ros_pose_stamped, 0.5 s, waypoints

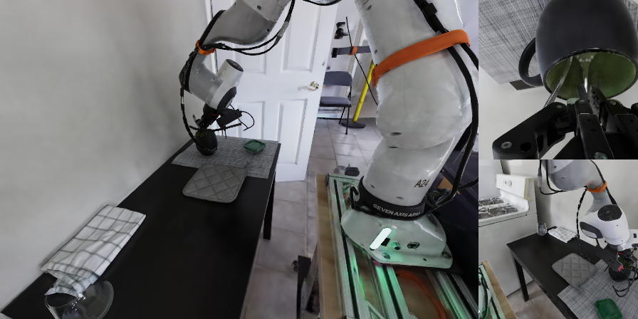R 643 -315 121, 57 -15 -81, 28 96 2, 6. Camera 212 417 479, 28 -80 -54, -95 -30 -4
pose: {position: {x: 0.6428, y: -0.3153, z: 0.1206}, orientation: {x: 0.137, y: 0.941, z: -0.036, w: 0.306}}
gripper: {position: 0.0064}

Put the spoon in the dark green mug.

pose: {position: {x: 0.6410, y: -0.3156, z: 0.1220}, orientation: {x: 0.134, y: 0.942, z: -0.039, w: 0.304}}
gripper: {position: 0.0000}
